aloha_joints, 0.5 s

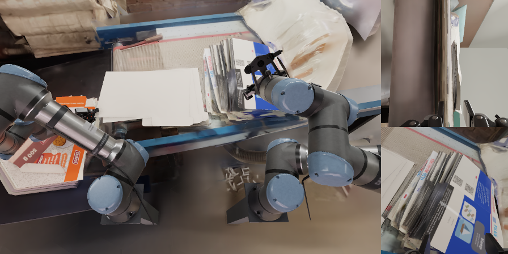R joints -15 -37 -128 -95 45 41, 358 -229 363, 72 -7 -69, 31 -86 40, 68. L joints -24 -138 -98 -123 41 90, 450 497 31, 42 -91 0, 0 1 100, 27. Camera -130 19 941, 47 -1 -88, -1 -100 0
[-0.413, -2.414, -1.718, -2.155, 0.722, 1.564, 0.31, -0.267, -0.638, -2.240, -1.654, 0.783, 0.722, 0.78]

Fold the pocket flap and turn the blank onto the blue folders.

[-0.422, -2.389, -1.735, -2.150, 0.712, 1.538, 0.00, 0.036, -0.789, -2.443, -1.513, 0.561, 0.638, 0.62]
